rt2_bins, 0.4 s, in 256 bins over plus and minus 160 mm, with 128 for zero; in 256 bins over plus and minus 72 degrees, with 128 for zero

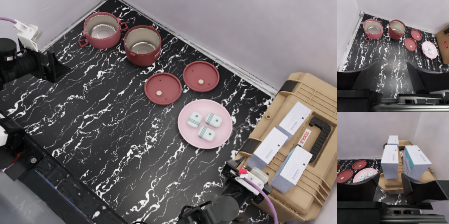R 357 -378 268, 100 0 0, 0 -100 1, 67. L 255 290 247, 92 -2 -39, 8 -97 24, 92. Camera -17 -356 1131, 37 27 -89, 63 -77 3

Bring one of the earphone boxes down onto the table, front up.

0 148 129 120 128 129 128 72 128 128 128 128 128 128 0
